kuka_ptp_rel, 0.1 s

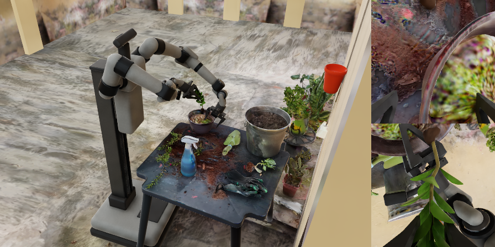R joints -64 -14 -106 -102 -81 45 -80, 303 268 257, 74 29 -60, -10 94 33, 25. L joints -44 52 -60 -71 5 -2 -78, 384 275 81, -38 -32 -87, -93 12 36, 81. Camera 807 -1468 1299, -26 78 -56, 95 32 0

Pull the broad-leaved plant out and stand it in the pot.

R: PTP_REL {A1 0.08, A2 -0.05, A3 -0.09, A4 0.08, A5 -0.02, A6 0.07, A7 0.04}
R: GRIP(23.0)
L: PTP_REL {A1 0.01, A2 0.12, A3 -0.05, A4 -0.07, A5 0.03, A6 -0.05, A7 0.04}
L: GRIP(80.1)
